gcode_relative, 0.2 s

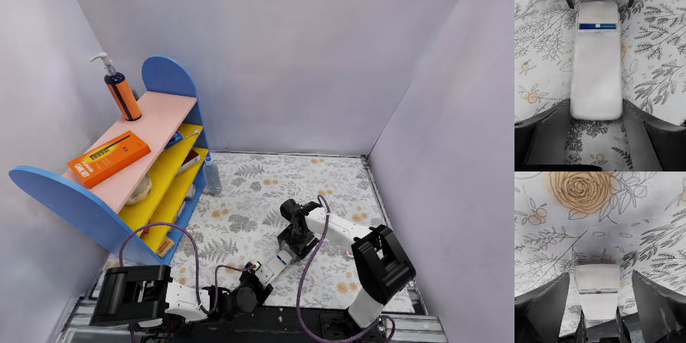R 226 -116 27, -1 -1 -100, -71 -70 2, 66. L 131 -18 21, 66 -62 -43, -69 -72 -1, 54. Camera -75 8 859, 64 1 -77, 4 -100 1

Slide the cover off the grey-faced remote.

T1 G91 G1 X0.3 Y-0.6 Z0.6 A0.0 B0.0 C0.0 S66.2
T2 G91 G1 X0.0 Y0.0 Z0.0 A0.0 B0.0 C0.0 S39.8
